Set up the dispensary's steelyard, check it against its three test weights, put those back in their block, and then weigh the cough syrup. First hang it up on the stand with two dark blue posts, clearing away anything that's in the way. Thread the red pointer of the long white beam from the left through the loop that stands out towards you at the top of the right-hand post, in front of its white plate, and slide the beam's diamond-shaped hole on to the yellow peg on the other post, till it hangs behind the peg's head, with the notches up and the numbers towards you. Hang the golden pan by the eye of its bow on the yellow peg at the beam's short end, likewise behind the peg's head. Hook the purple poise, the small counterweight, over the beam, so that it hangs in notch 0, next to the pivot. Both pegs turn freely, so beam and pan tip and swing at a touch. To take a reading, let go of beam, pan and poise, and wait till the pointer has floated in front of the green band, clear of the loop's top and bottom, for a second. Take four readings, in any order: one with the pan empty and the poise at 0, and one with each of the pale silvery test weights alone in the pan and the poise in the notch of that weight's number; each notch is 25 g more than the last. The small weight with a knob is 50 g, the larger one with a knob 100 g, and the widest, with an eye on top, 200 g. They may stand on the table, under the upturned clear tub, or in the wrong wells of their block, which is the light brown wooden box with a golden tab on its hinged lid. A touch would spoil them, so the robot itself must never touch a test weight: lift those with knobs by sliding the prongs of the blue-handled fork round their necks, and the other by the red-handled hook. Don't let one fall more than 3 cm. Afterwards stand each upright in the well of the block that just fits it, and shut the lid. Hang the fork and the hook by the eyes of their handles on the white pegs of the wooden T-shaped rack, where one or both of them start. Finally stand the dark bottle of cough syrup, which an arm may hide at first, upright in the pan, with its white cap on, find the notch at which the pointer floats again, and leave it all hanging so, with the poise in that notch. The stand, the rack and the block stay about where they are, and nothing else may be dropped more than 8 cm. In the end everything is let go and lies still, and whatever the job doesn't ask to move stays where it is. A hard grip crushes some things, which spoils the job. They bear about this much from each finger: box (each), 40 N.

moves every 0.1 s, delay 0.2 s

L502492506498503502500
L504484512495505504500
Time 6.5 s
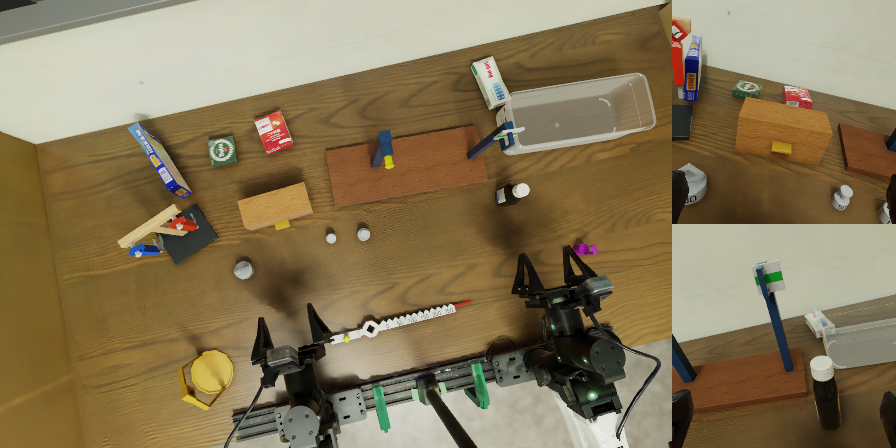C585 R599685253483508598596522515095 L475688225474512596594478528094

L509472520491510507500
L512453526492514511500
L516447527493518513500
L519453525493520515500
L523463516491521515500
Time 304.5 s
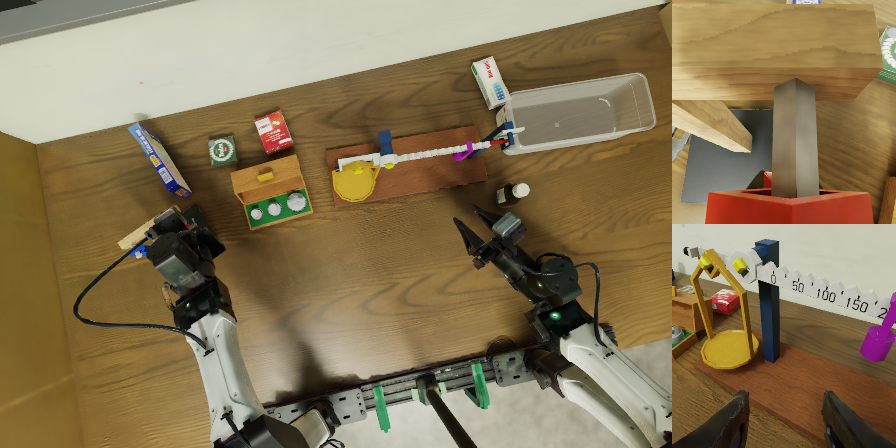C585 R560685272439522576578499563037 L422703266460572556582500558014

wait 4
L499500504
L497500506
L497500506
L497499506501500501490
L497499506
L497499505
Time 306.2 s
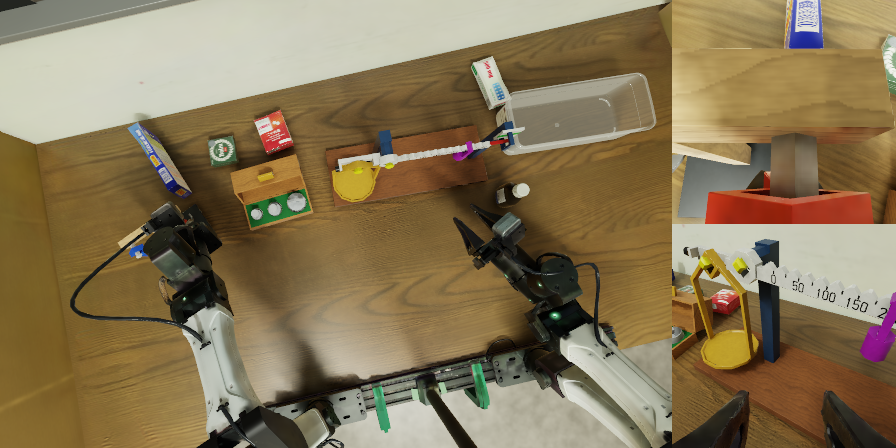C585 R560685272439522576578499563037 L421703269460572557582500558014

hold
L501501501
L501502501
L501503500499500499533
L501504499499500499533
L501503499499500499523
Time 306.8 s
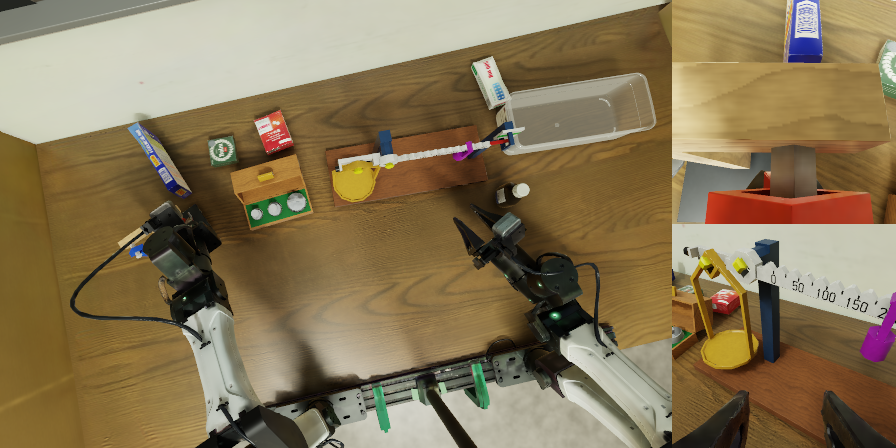C585 R560685272439522576578499563037 L420703269459571557582500558022

L502504498
L502504498
L502504498
L502504498
L502504498
L501503499
L501502499
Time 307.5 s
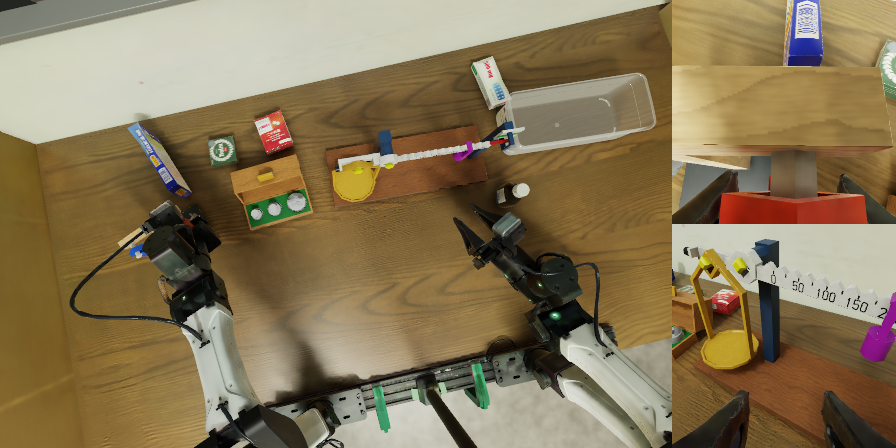C585 R560685272439522576578499563037 L420703269460571557582500558045

hold
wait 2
L506491494
L511482489500501500500
L515470484501502501500
L518457480503503503500
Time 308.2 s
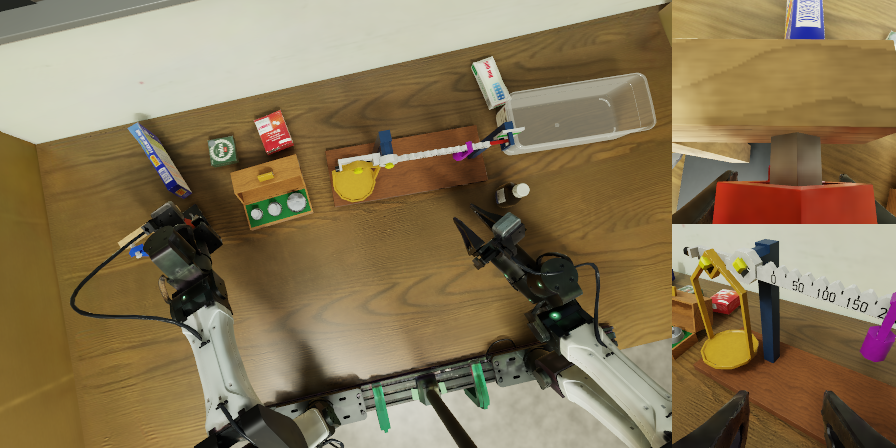C585 R560685272439522576578499563037 L421705267461575554581500558045

L522460483501508506500
L525474487497514507500
L528490493492520508500
L529498496490524509500
L529496499491526510500
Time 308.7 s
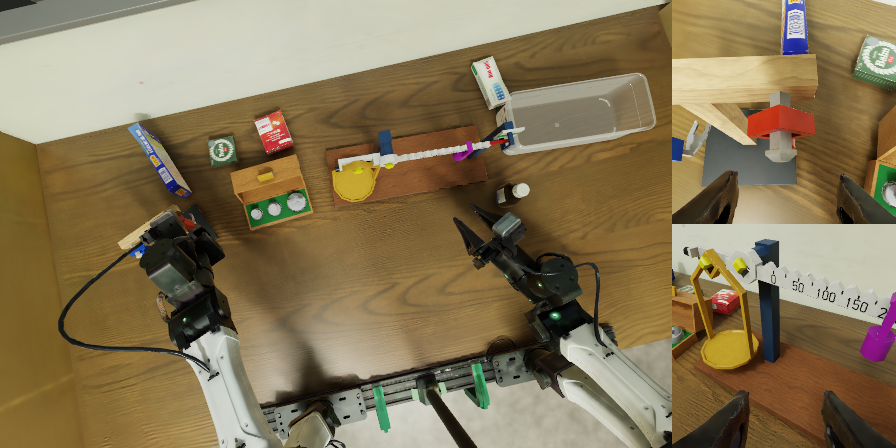C585 R560685272439522576578499563037 L427692263462574556586505551045

L528490500492527511500
L528486501492528511500
L527483503493528512500
L524480507495528512500
L523478508496528513500
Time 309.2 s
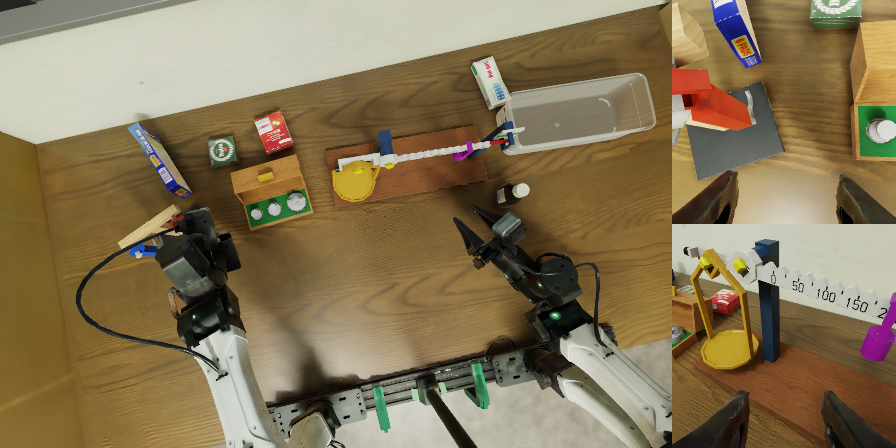C585 R560685272439522576578499563037 L437696261473581553596518522045

L523483509496528512500
L523487510496528512500
L522488512495528512500
L520490514494528511500
L519494518493528511500
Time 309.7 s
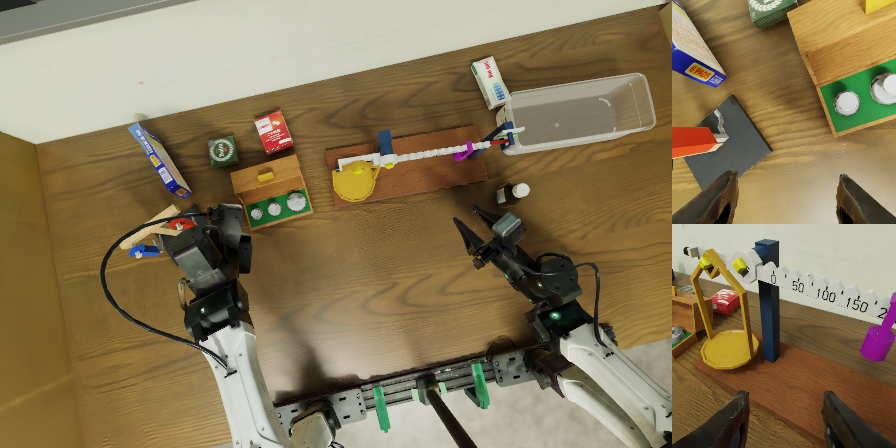C585 R560685272439522576578499563037 L445693263481583552595529488045

L518499519493528510500
L517501521492528510500
L516500523492528510500
L515499526493527510500
L515499526493527510500
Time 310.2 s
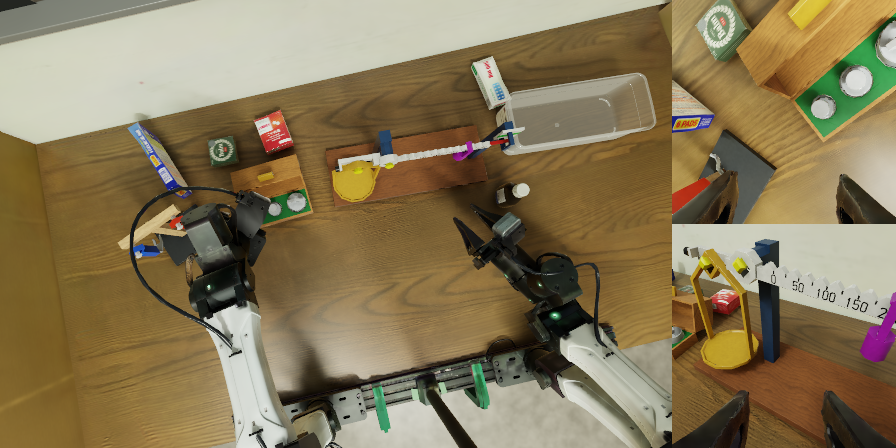C585 R560685272439522576578499563037 L451693270487588546582535455045

L514500525493527510500
L513501525493527511500
L512501525492527511500
L512501525492527511500
L512502525493527511500
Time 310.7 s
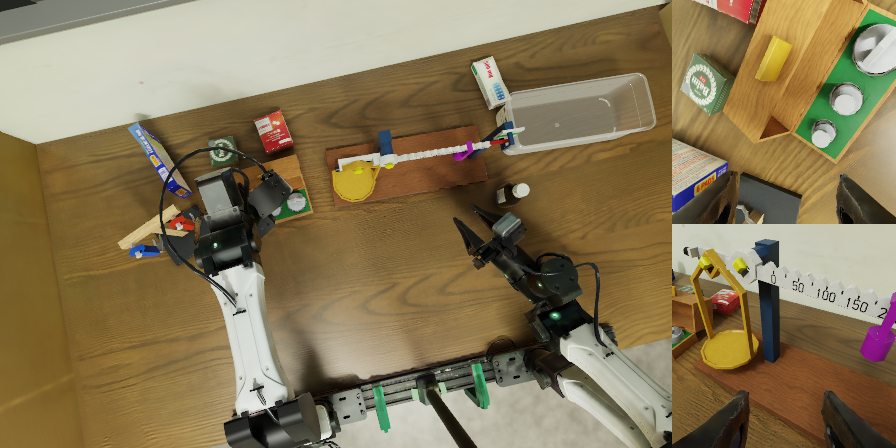C585 R560685272439522576578499563037 L457694280492592538560535428045

L512502524493527511500
L509508521494522509500
L505513518496517508500
L503516512497512506500
L502512507498509504500
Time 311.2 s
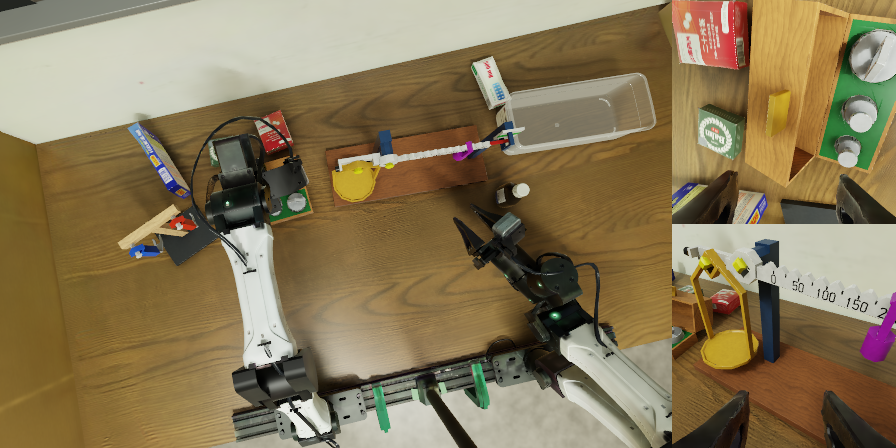C585 R560685272439522576578499563037 L461697289493595531534532412045

L502509506499506503500
L501507506500504502500
L501508507501503502500
L502509506501503501500
L502510504500503501500
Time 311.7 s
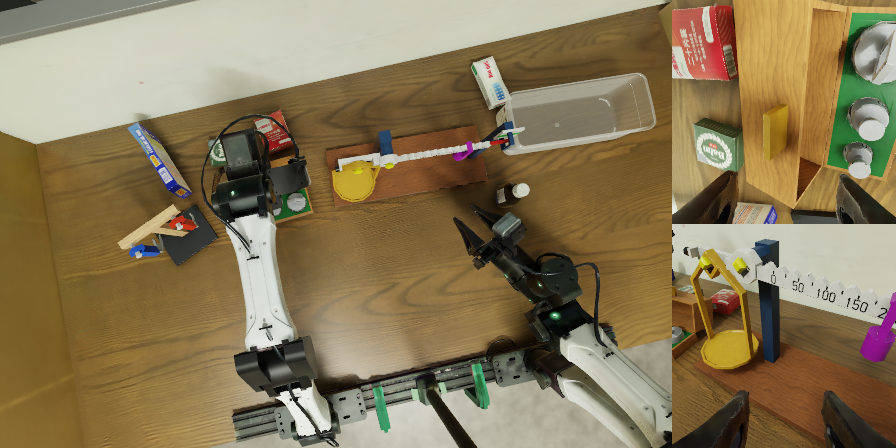C585 R560685272439522576578499563037 L461701291492595529529531409045

L503514502499503501500
L503514501498503500500
L504514498497503500500
L504514496497503500500
L504511496497502500500
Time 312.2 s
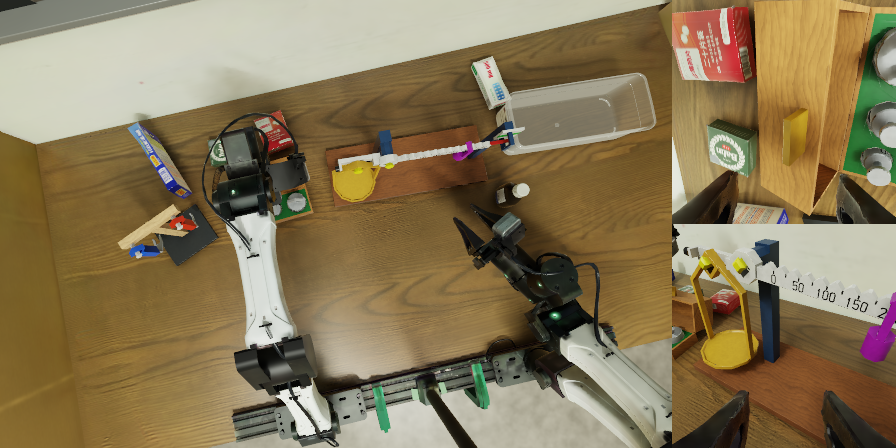C585 R560685272439522576578499563037 L460702293491594532528533410045

L504511496497502500500
L504510496497502500500
L504510496497502500500
L503507498
L501504499
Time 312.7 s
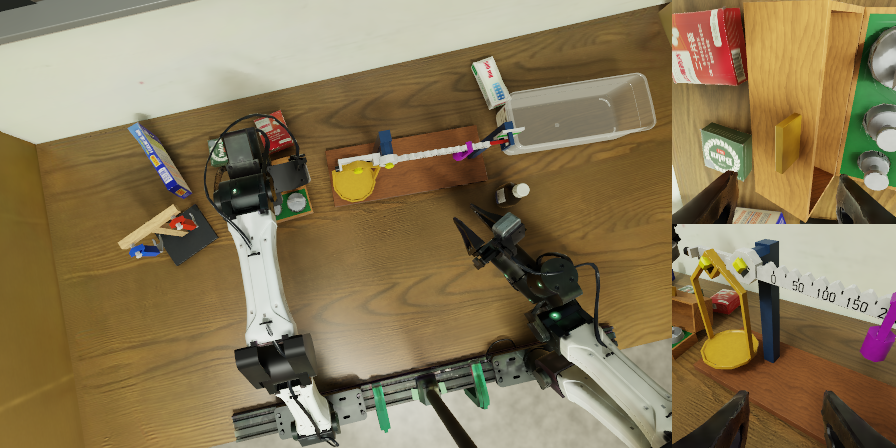C585 R560685272439522576578499563037 L461704292491595530527532409045

L500502500
hold
hold
hold
hold
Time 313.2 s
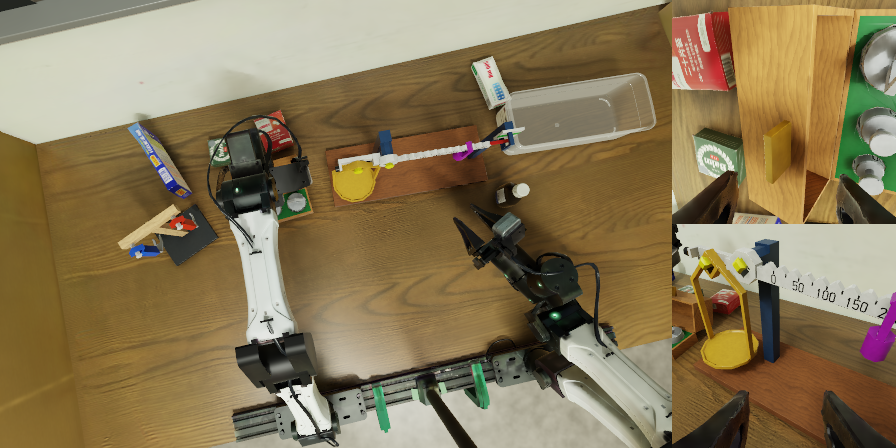C585 R560685272439522576578499563037 L461705292492595529526531408045

hold
L499505502
L499510503
L500510502
L500512500
L500510501
L500510501
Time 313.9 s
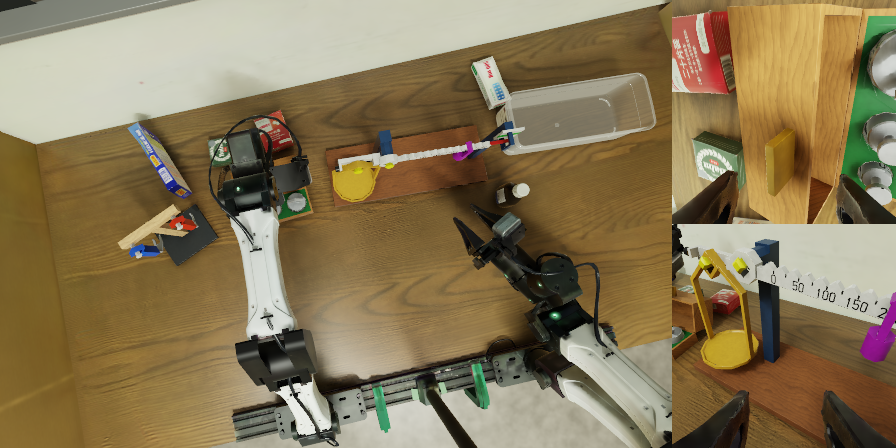C585 R560685272439522576578499563037 L461707293491595530526531409045

L500508500
L500508500
L500508501
L500510501
L501509500
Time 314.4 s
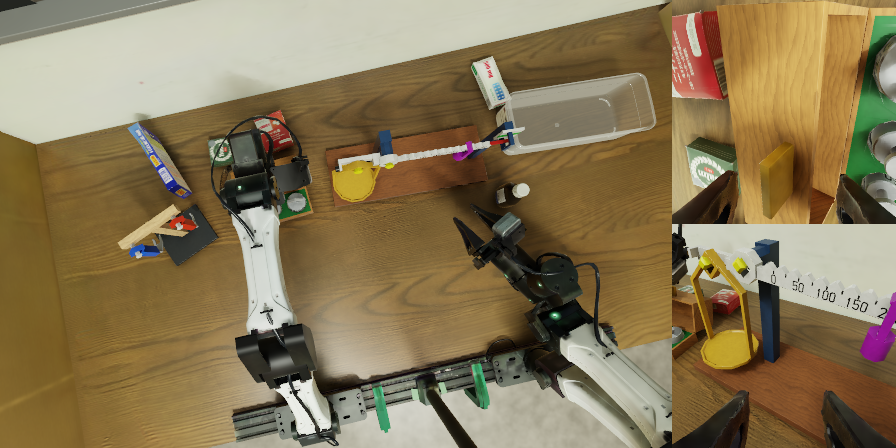C585 R560685272439522576578499563037 L461710294491595530526531409045

L501506499
L501503499
hold
hold
hold
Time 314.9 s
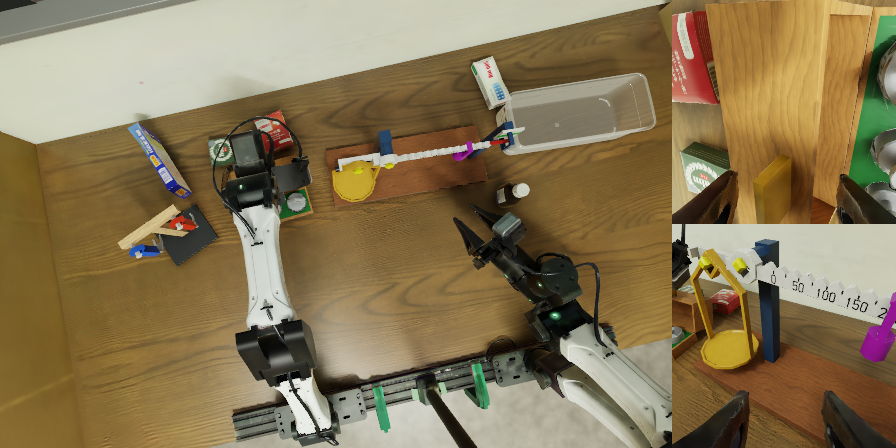C585 R560685272439522576578499563037 L461713294492595530526531409045

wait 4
L502493495504500501493
L503488490507500502493
L505479481512500503489
L507476474514500504492
L508479471516500505490
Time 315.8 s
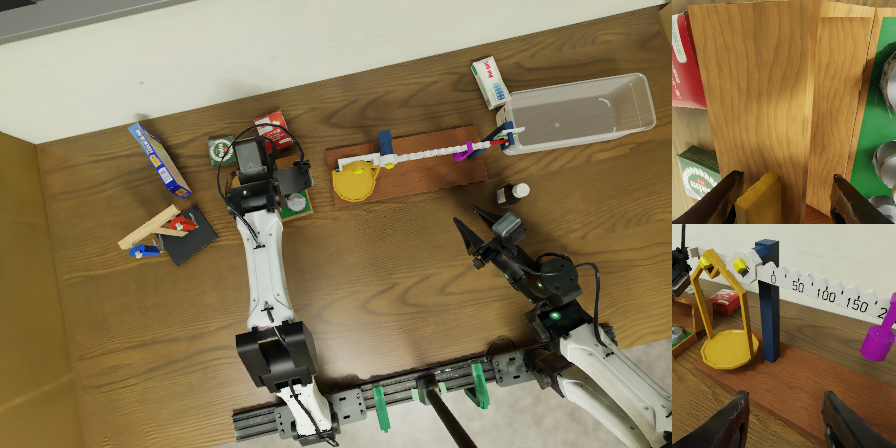C585 R560685272439522576578499563037 L461714293490592537525538411036

L508482470517500505494
L508487470518499505491
L508491471518499505493
L507495472517499505493
L506499474517499504500
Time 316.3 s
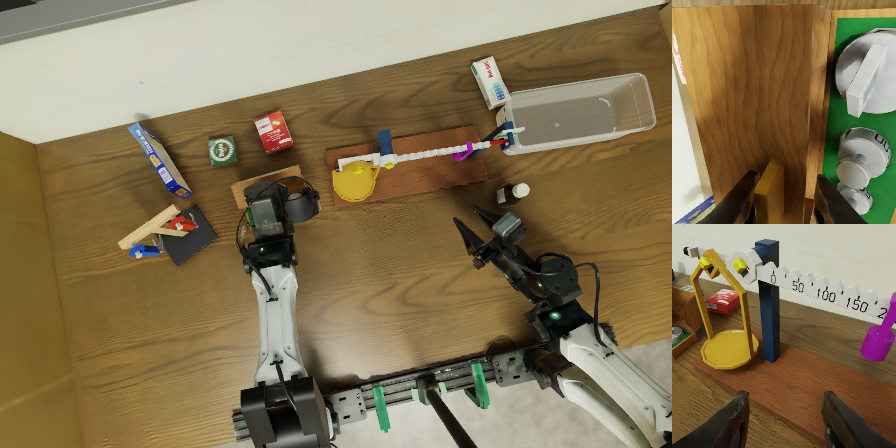C585 R560685272439522576578499563037 L464712283483578560520562425021

L505502477516499504500
L505505479516499504500
L504508482515499504500
L503511485513499503500
L501511489509499503500
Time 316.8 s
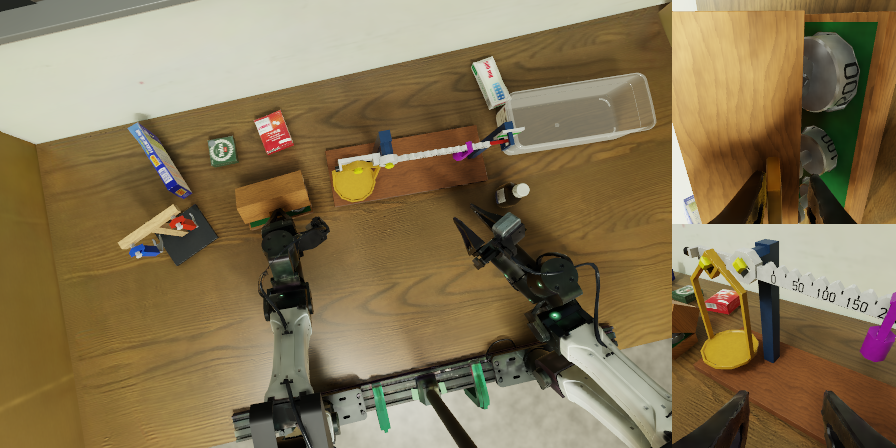C585 R560685272439522576578499563037 L467717274479559578516581443018

L500517491506499502500
L500516492505499502500
L500513494504499502500
L500511495504499502500
L500506497503499502500
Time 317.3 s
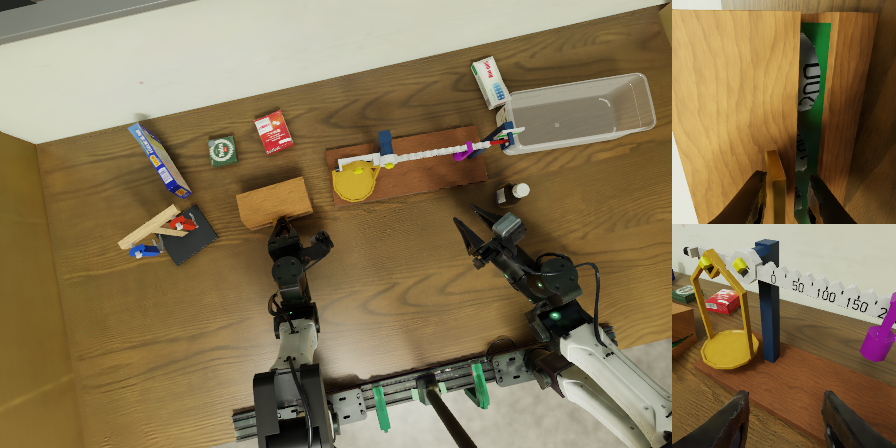C585 R560685272439522576578499563037 L468722270477547585513588455018

L499507497502499502500
L499505499503499502500
L499507499504500502500
L499506498
L499504498
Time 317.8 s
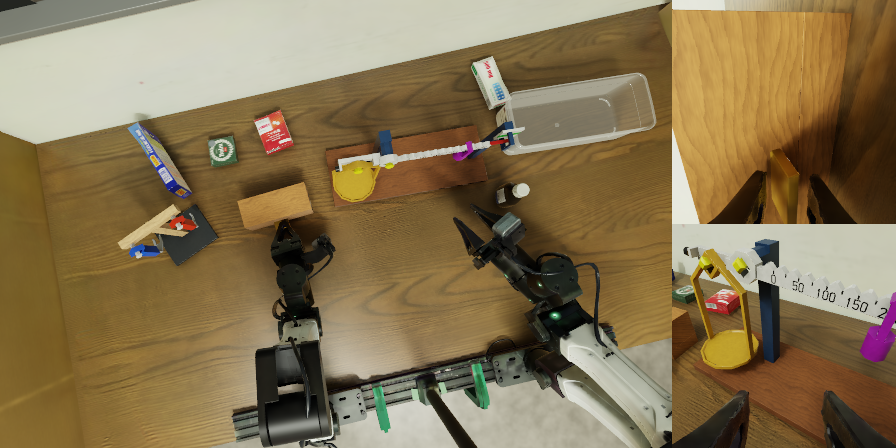C585 R560685272439522576578499563037 L468725270476541588512591461018

L499502499
L499502499
L499502499
L499502499
L499502499
L499502499
L499502499
L499502499
L499502499
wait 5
R510504500500502499500 L502496492
R519508499499504499500 L504491484
R531514498498507499510 L506482475
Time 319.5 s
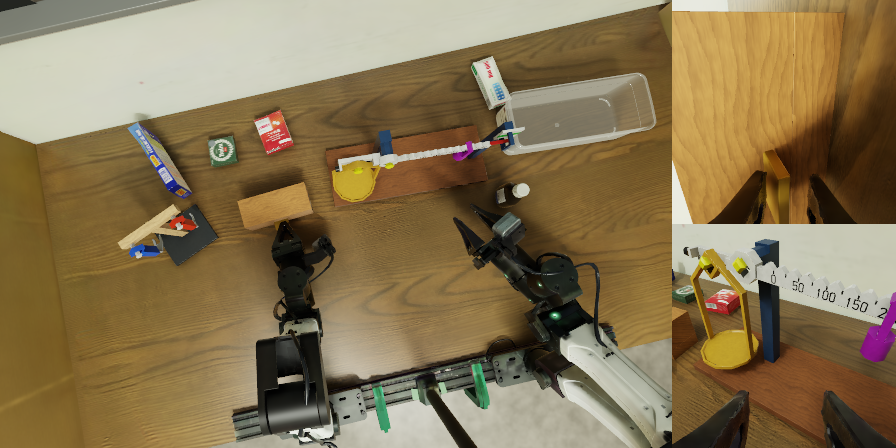C585 R561685272439522576578499563037 L468725270476540589510592462018

R537517496498508499510 L507474473500499499500
R534516495499507499505 L506467481504499499500
R534516495499506499508 L504456494510499494500
R535515495499506498508 L503459497509499488500
R536516495499506498500 L503462498509499484500
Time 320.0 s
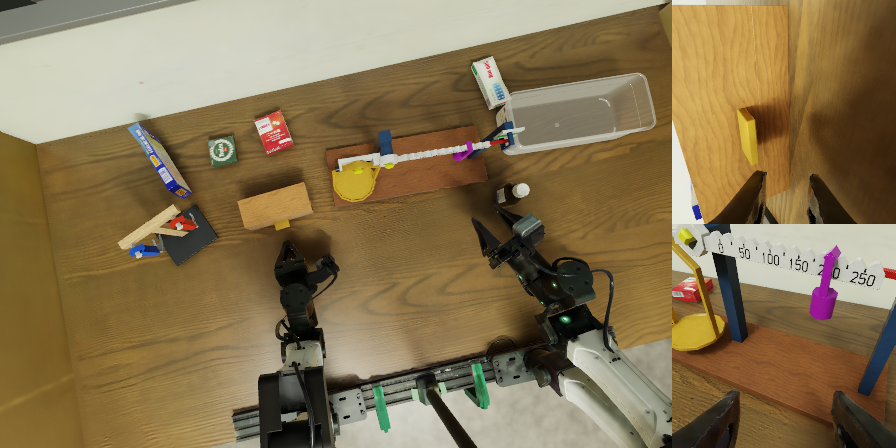C585 R575692272449525582585501552050 L471723257476547585512588454018

R535516494500506498508 L504460502510500482500
R536518493499506498508 L505462503510501481500
R535518493499506498500 L506462504510501480500
R534518494499505498508 L507459506511502479506
R533520494498505497508 L507456508511502479506
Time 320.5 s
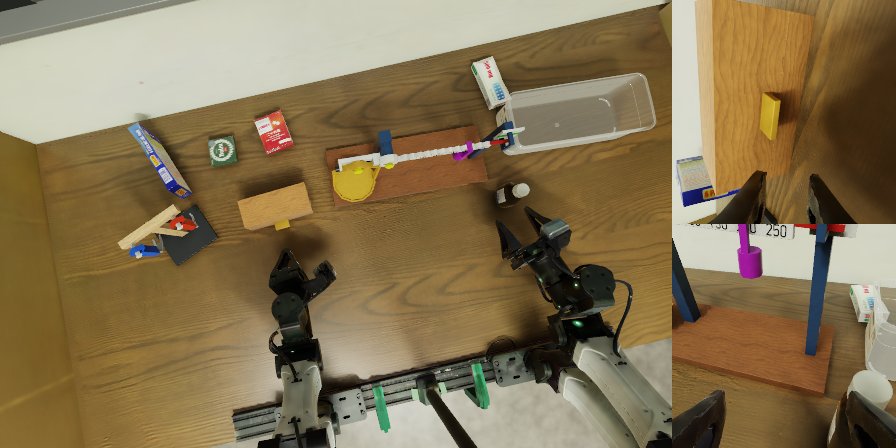C585 R593698272462528588592501539061 L472717253484553584530583453018

R529523493497504497500 L506453511512502481500
R518524495498501498500 L506450513513502479500
R508526498498499499500 L506448512513502476500
R502531498496499499500 L507448510513502473505
R501532498496499499500 L508446509513502472505
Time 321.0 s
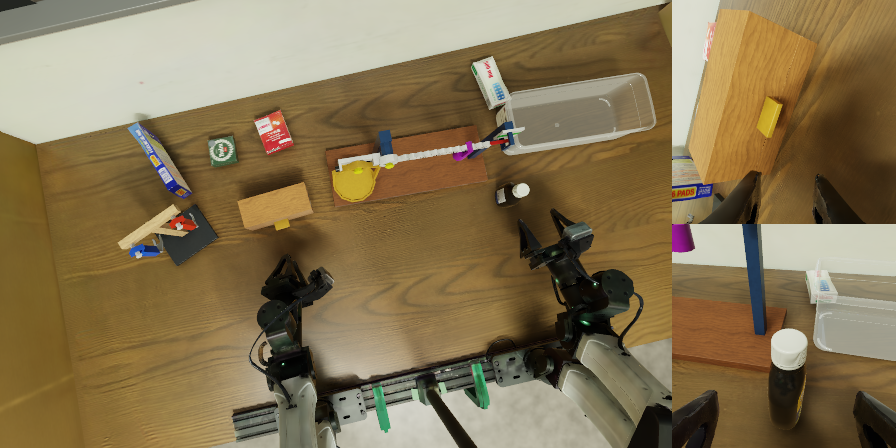C585 R605704273470527592595499531068 L473712249498556583552572453023

R500530498496499499500 L509447508513503472505
R498530499496499500500 L509447507513503472500
R496523501496499500500 L509447506512503472500
R495519503496499500500 L510447505511503473500
R495509508 L509446504511504473505
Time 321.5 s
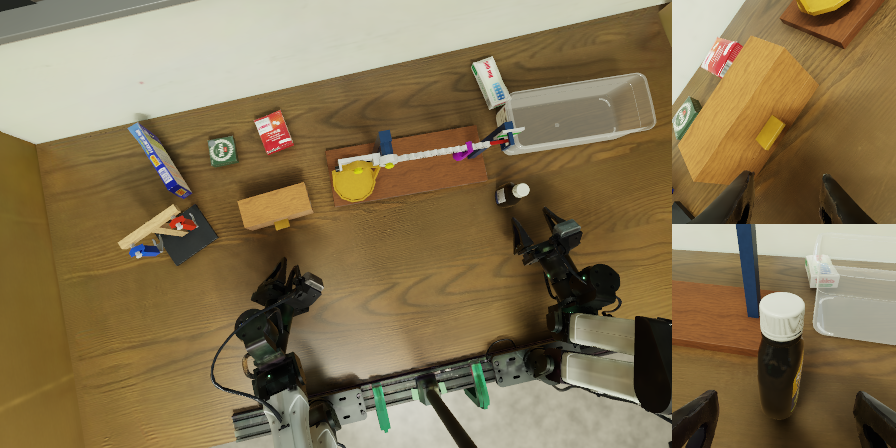C585 R605715274470530591595500531068 L475705247515551585575550457029

R493505512 L508447503511504473505
R495502509 L508449502511504474505
R497501506 L509451501510504477500
R499500504 L507454501509503481500
R498500503 L505456502509503484500
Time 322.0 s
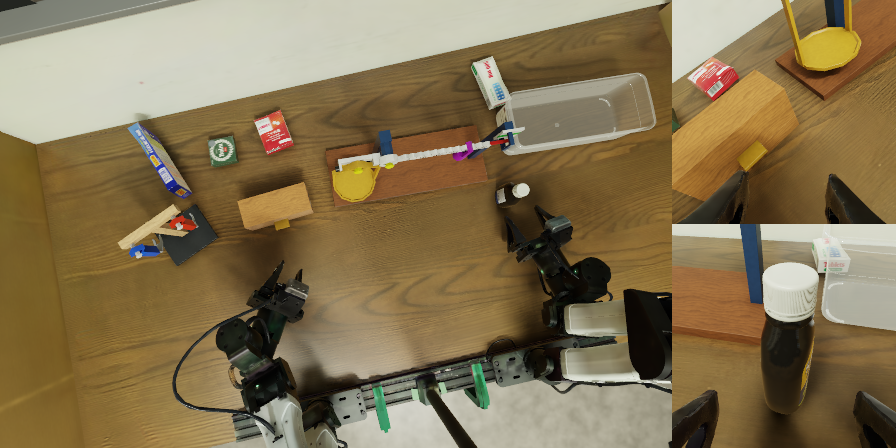C585 R604717276469531590594499533068 L477697246530540586588523458036

R498500503 L504458502509503486500
R498500503 L503459502509503487500
R499500502 L502461503509503490500
L502467502509502491500
L502472501509502491500
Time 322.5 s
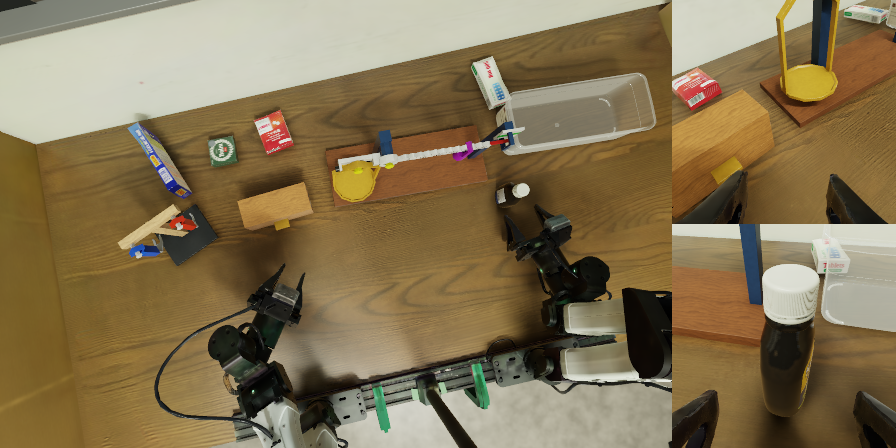C585 R603717276469531590595499533068 L479692244538532587591504458036

L502478500507502493500
L504486498503502494500
L503489498502502497500
L502489499503502499500
L502489499503501500500
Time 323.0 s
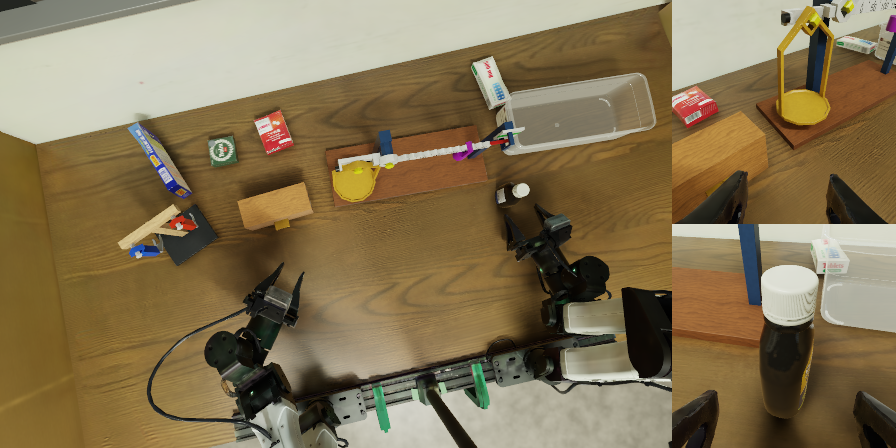C585 R603717277469531590595499532068 L479688245541525588591499458036

L501488499504501500500
L500489499503501500500
L500490499503501501500
L501492500503501501500
L500494501
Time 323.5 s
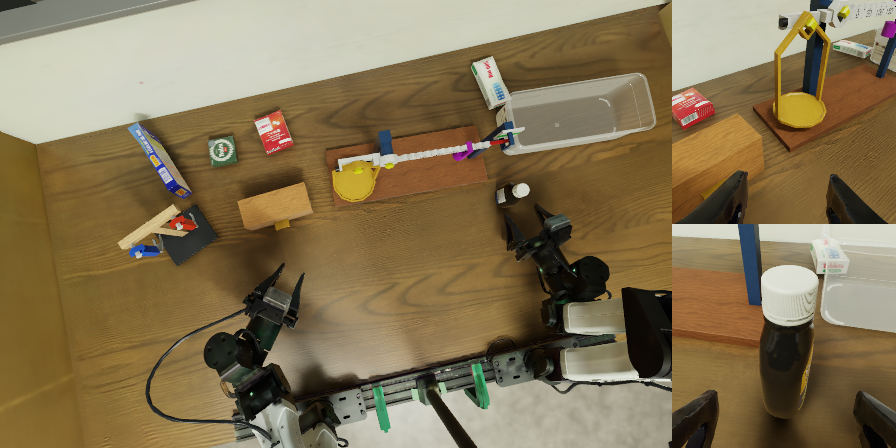C585 R603717277469531590595499532068 L479687245542523588590498457036

L499497501
L499498501
L499498501
L499498501
hold
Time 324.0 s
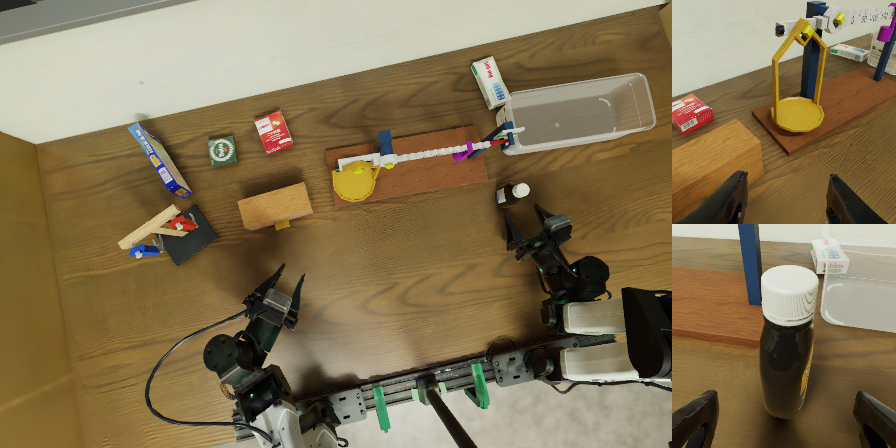C585 R603717277469531590595499532068 L480686245543522588590499456036

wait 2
R497502507
R495503514
R495504517
R497504515
R498506512
R500505509499503500500
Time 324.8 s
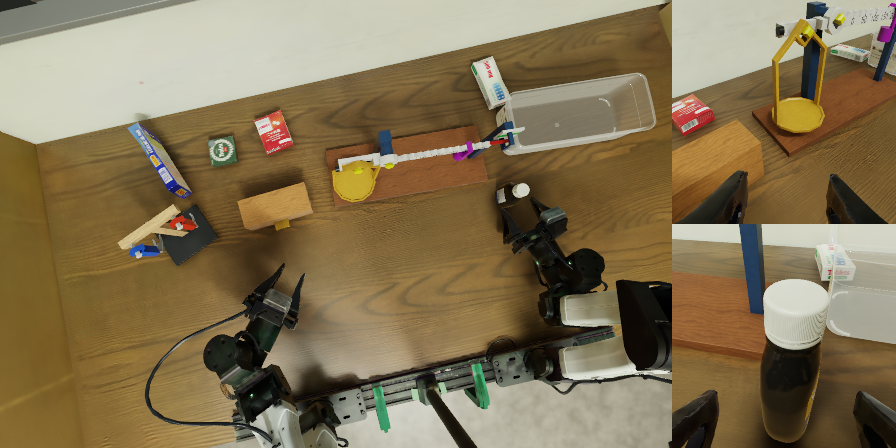C585 R601718282468530590594499534068 L480686245543522588590499456036

R500506507499503500500
R500505507
R500504508
R500503508
R500504506
